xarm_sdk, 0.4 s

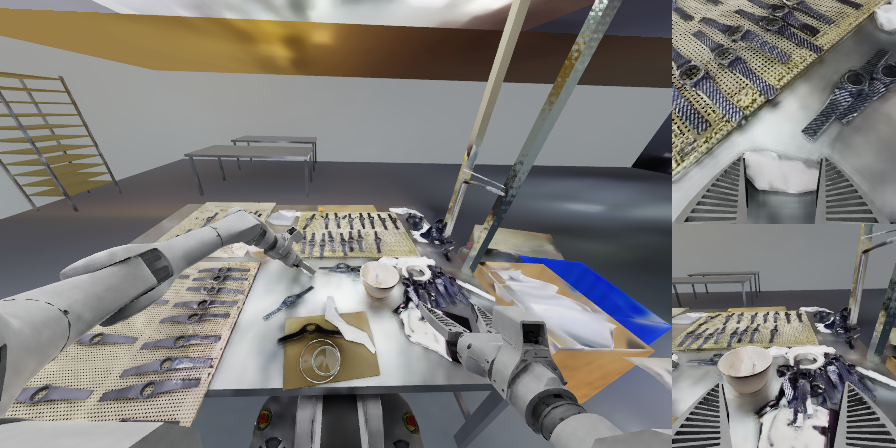R 213 -255 202, 93 1 -36, 0 -100 -2, 119. L 557 142 17, 42 -41 -81, -71 -71 -1, 77. Base. Camera -120 25 613, 87 -1 -49, 1 -100 3
right.set_servo_cartesian([213.0, -254.7, 201.5, -177.3, -69.0, -2.3])
right.set_gripper_position(843)
left.set_servo_cartesian([556.7, 141.8, 17.5, -179.5, -36.0, -45.3])
left.set_gripper_position(544)
base.move(0.0, 0.0, 0.0)

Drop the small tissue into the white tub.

right.set_servo_cartesian([213.0, -254.6, 201.5, -177.3, -69.0, -2.3])
left.set_servo_cartesian([552.2, 147.1, 45.4, -180.4, -36.2, -44.4])
left.set_gripper_position(518)
